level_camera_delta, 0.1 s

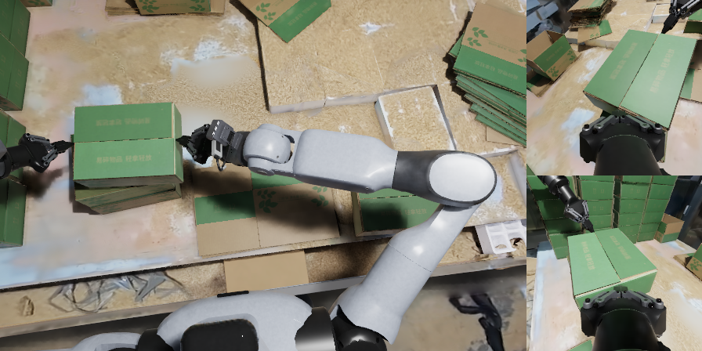R -214 905 357, -76 57 31, 32 -9 94, 0. L -477 911 349, 44 75 50, 55 22 -81, 0. Camera 1208, 0 96 28, 100 0 0

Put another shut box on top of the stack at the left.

R479494500500498502500 L500494491504503502500
